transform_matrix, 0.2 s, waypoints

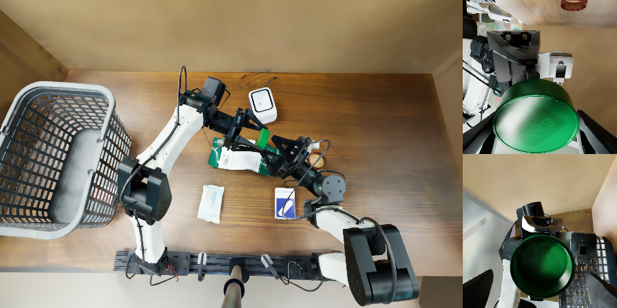R 320 -85 247, 60 78 18, -2 23 -97, 93. L 341 -56 255, -29 -93 -22, 96 -28 -8, 67. Camera 55 7 898, 35 2 -94, 3 -100 -1
right matrix: 0.803 -0.015 0.596 0.320 -0.577 0.234 0.783 -0.085 -0.151 -0.972 0.179 0.247; gripper: 0.093
left matrix: -0.013 0.955 -0.295 0.341 0.235 -0.284 -0.930 -0.056 -0.972 -0.082 -0.221 0.255; gripper: 0.067

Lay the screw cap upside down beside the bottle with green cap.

right matrix: 0.792 -0.012 0.610 0.328 -0.593 0.223 0.774 -0.079 -0.146 -0.975 0.170 0.246
left gripper: 0.027
